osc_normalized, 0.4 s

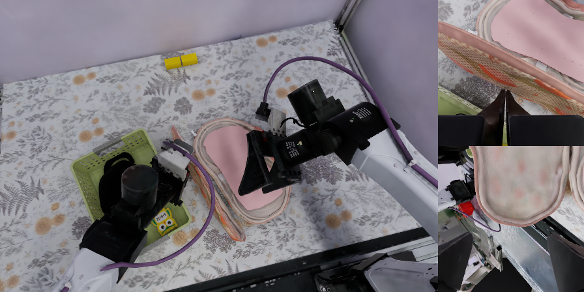R 247 -101 206, -1 76 -65, 4 -65 -76, 87. L 332 35 136, 59 -61 -53, -71 -70 0, 0. Camera 149 -3 772, 33 -8 -94, -24 -97 0

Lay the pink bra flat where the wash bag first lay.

[0.126, -0.195, 0.000, -0.138, -0.023, 0.038, -0.98, -0.002, 0.000, 0.000, -0.001, 0.003, -0.005, 1.00]
